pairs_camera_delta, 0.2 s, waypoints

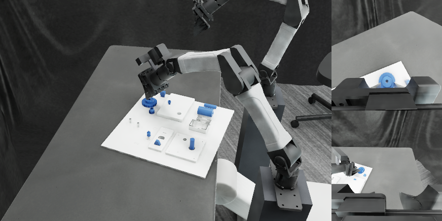R 130 -341 1440, -74 50 44, 10 -57 81, 74. L -57 -59 1365, -51 27 82, 69 -44 57, 39. Camera 829, 0 -80 -61

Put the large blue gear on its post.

R: position x=+0 y=+0 z=+0 | L: position x=-7 y=+6 z=+7 rotation rx=-0.3 ry=+0.0 rz=-0.4 grip=+4
